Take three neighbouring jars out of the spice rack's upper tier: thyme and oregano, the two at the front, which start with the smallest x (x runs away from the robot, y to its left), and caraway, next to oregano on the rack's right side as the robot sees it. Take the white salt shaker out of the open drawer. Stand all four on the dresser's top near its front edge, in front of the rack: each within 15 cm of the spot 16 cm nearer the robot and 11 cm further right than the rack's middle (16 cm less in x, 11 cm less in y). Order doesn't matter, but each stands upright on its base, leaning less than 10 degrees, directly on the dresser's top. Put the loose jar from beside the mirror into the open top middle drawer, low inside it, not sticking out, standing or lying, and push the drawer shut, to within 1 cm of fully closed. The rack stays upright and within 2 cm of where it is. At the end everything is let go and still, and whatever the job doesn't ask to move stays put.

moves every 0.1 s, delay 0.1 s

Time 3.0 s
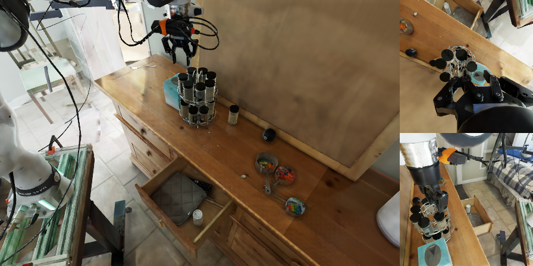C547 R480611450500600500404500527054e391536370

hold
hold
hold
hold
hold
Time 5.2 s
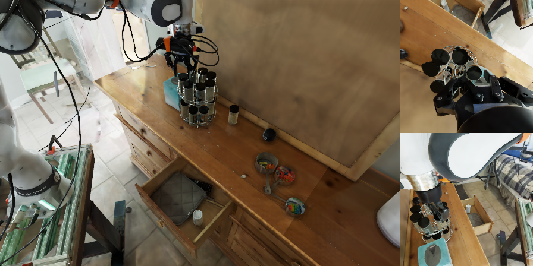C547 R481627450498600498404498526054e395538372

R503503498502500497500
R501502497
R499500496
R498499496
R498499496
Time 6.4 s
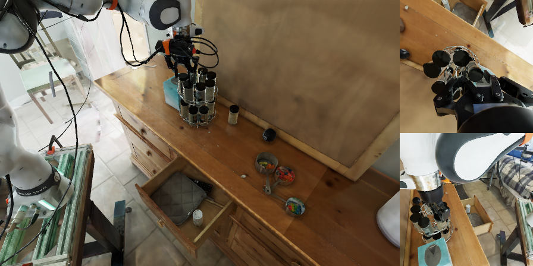C547 R481628449500600499404500527054e393537371

R500500501500499501460
R500500501500499501460
R500500501500500501460
R500499501500500501460
R500499501500500501460
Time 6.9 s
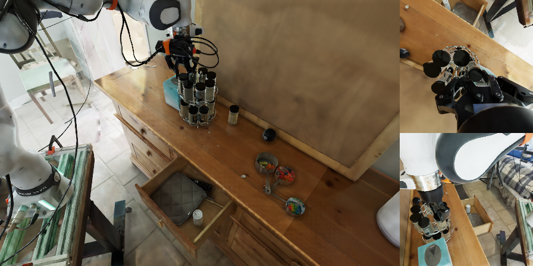C547 R481628449500600499403500526045e393537371

R500489501
R500480501
R500463501500501501490
R498450500500503501490
R484452496500506501490
R470459493501510501490
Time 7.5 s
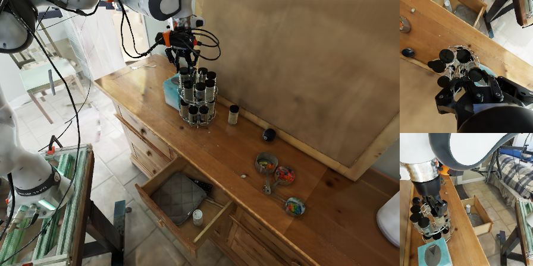C547 R482618449501600499404501526045e392536370

R459469490500512501490
R451483487500513502490
R445494483499513502490
R442502480499513501490
R452504482499511501490
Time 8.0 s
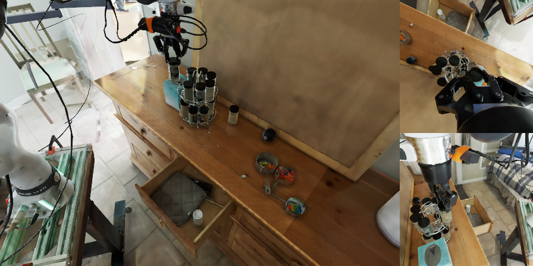C547 R469609446500600500408500538045e382531365

R453507483500512500490
R454510484501513499490
R451513484502514499490
R460510487502511498490
R467520489502511498490
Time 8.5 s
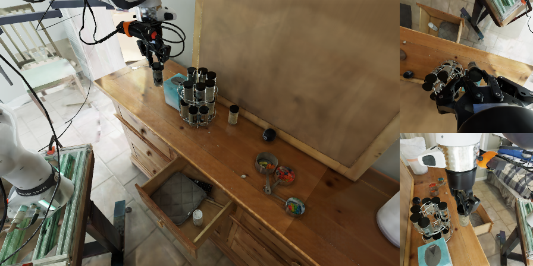C547 R453612441498600498413499549045e371527359

R473530491502512498490
R475540493501513498490
R480535495501511499490
R485537498501511499490
R491538499502512499490
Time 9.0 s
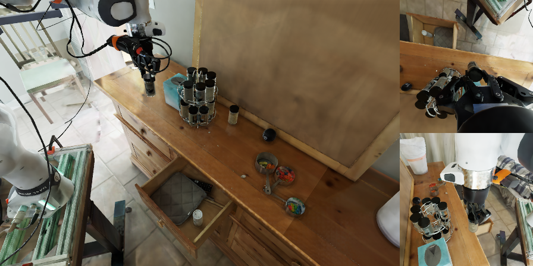C547 R447623438499600498418500557045e366526357

R494543501502513498490
R495536502502511499490
R497539504501509499490
R499541505501507499490
R500546505501507499490
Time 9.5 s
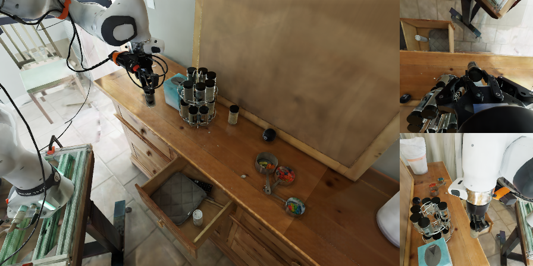C547 R445637437499600499425500566045e368527358

R500537504500505499490
R501536503500504499490
R502533504500503498490
R502532504500503498490
R501523503
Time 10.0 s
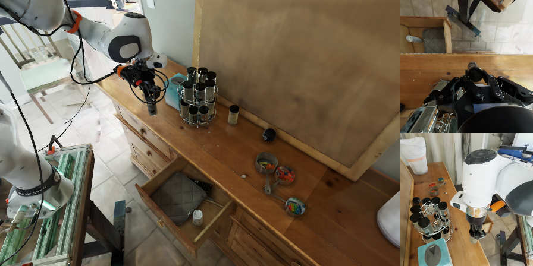C547 R445652438498600500427499569045e374528362

R501520503
R501517503
R501516503
R501514503
R501512503
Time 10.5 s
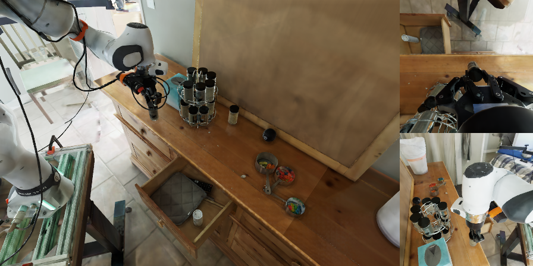C547 R445658438498600500427499569045e377529364

R501511503
R501511502
R500509502
R500510502
R501510502
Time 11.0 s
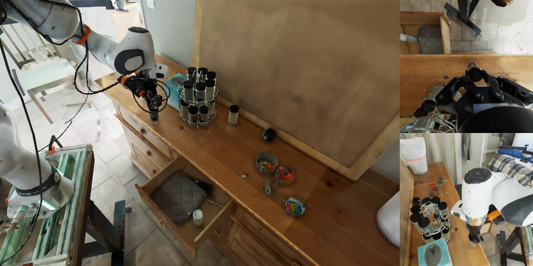C547 R445661438498600500427499569045e380530365

R501508502
R500505502
R500503501
R501502501
R501502501
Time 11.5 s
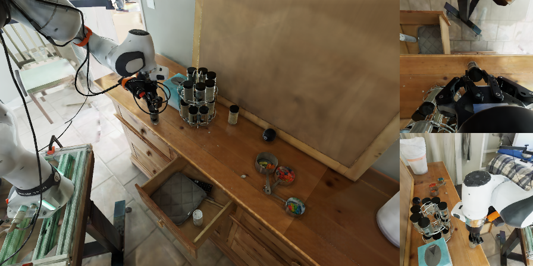C547 R445663438498600500427499569045e381531366

R501502501
R500502501
R499501501
hold
hold
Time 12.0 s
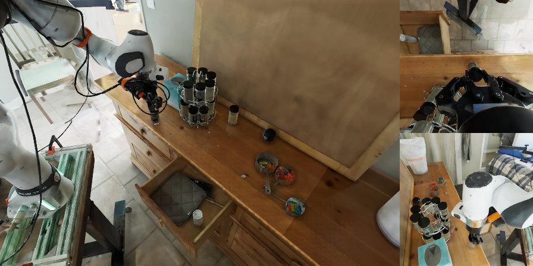C547 R445663439500600500429500570045e381531366

hold
hold
hold
R500500500500499500515
R500499500500499500515
R500499500500499500515
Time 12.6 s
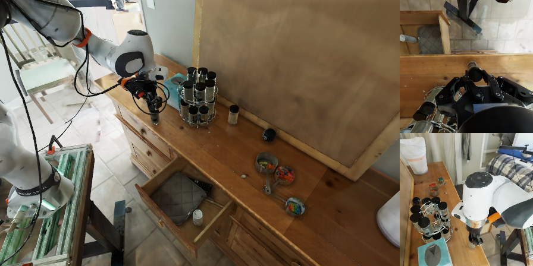C547 R445663439500600500429500570047e381531366

R500499500500500500510
R500488500
R501476500
R499456498501504499500
R497438496501508498500
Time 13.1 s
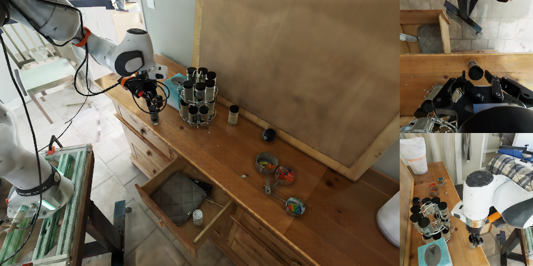C547 R446660439502600501429501570060e377530364

R493424494502513497500
R490416493503515496500
R492414491503517496500
R495415490503517496500
R509423490504518496500
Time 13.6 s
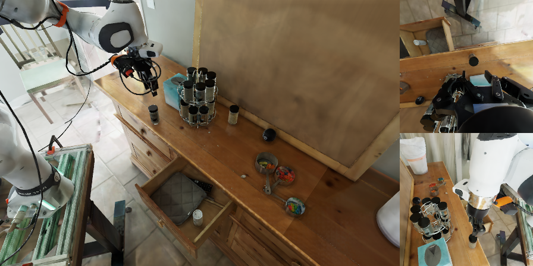C547 R447632438511599504442503581060e364526356

R521430491504518497500
R541453492504518497500
R557473494503517498500
R566494495503516498500
R571506498502516498500
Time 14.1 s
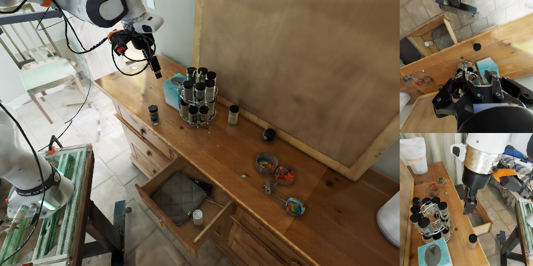C547 R460613435520598506459502591060e359526352

R566511503503514498500
R560511506503512498500
R546508507502509499500
R536505506502507499500
R523502505501505500500
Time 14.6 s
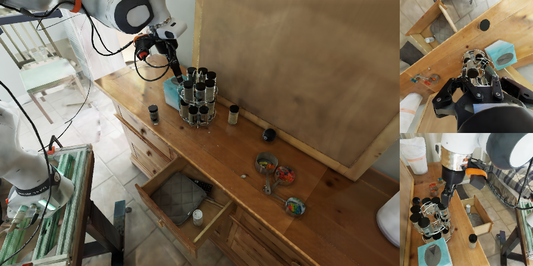C547 R480616433525597506474501597060e372527357

R514500504
R508499503
R505499502
R504499502
R503500501
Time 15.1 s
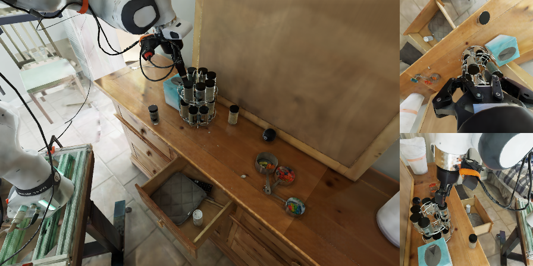C547 R484616434526596506477500597060e375528359

R502501500
hold
hold
R497500500
R497499500
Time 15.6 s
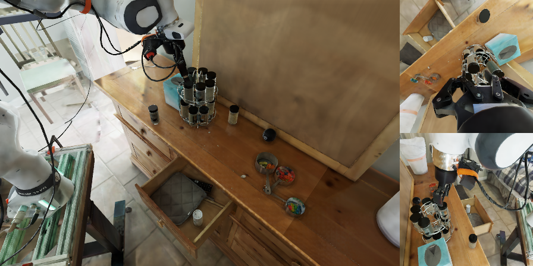C547 R486617435525597506478500597060e377528359

R498499500
hold
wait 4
R501507500
R503514500
R505523501
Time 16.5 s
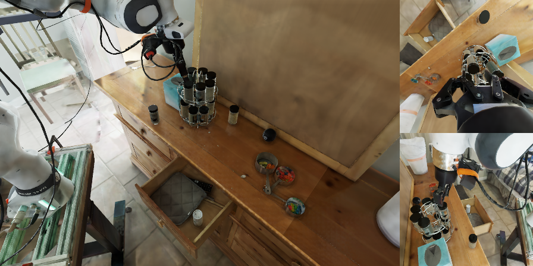C547 R485617435525597505478500597060e377528359

R507529502
R508529503
R508527504
R507521504502499498500
R505516503502499498500
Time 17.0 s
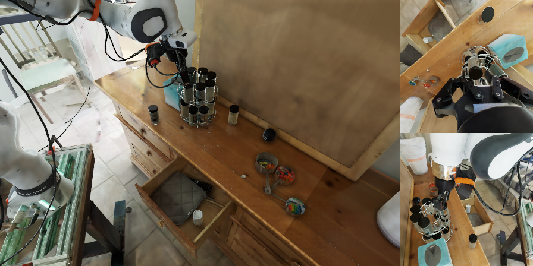C547 R487626434523597504478502598060e381530361

R504510503502499498500
R502506502502500498500
R502503502502500498500
R502502502503500497500
R502502502502500497500
R501503502502500498500
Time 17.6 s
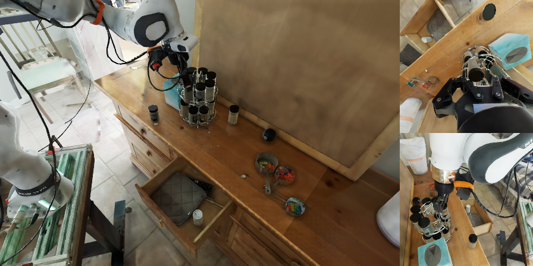C547 R488628435523597504478501597060e383530362

R500503500
hold
hold
hold
R499498499
